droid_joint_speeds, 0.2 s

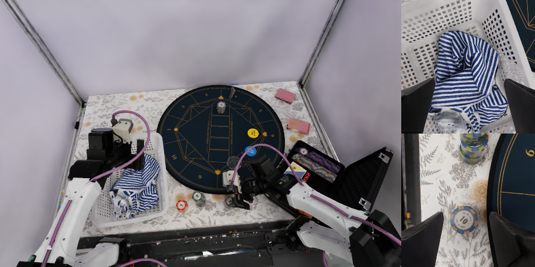R joints 31 63 28 -17 -42 -40, 159 -94 76, 5 81 -59, 100 -6 0, 59. L joints -9 67 58 -37 7 4, 306 245 185, 67 -22 -71, -28 -96 3, 88. Camera -101 15 930, 54 -3 -84, -9 -100 -2

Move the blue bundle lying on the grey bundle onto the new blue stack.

[0.05, 0.01, -0.08, 0.13, 0.03, 0.06, 0.32, 0.00, 0.00, 0.00, 0.00, 0.00, 0.00, 0.00]
